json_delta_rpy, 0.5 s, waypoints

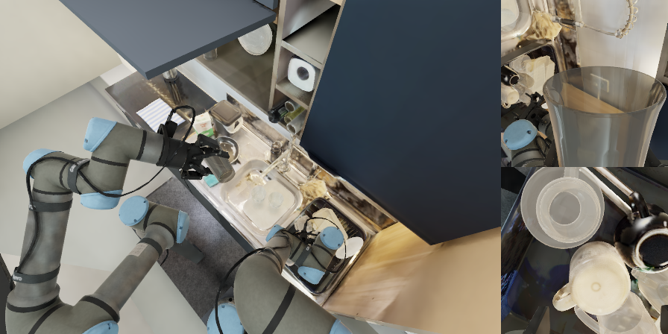R 430 -335 172, 0 0 -100, 89 46 0, 88. L 288 37 702, 65 -49 -58, 64 -5 76, 61. Camera 114 -256 1300, 33 33 -88, 71 -70 0

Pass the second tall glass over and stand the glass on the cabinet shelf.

{"right": {"position": {"x": 0.2, "y": 0.1, "z": -0.1}}, "left": {"position": {"x": 105.4, "y": 91.0, "z": 23.6}, "rotation": {"roll": 27.3, "pitch": -14.1, "yaw": -9.5}, "grip": 0.24}}
